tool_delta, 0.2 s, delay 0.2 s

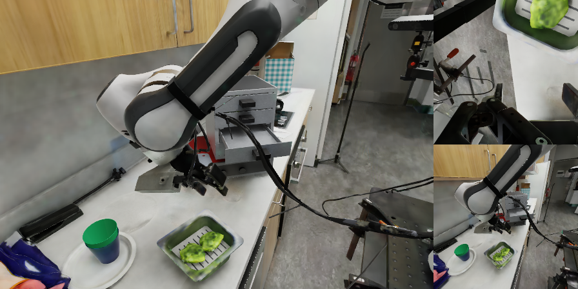R -17 383 459, 54 83 14, -76 40 51, 73. Camera 545, -1 47 88, 100 3 0

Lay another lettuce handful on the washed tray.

R545500511477522525499
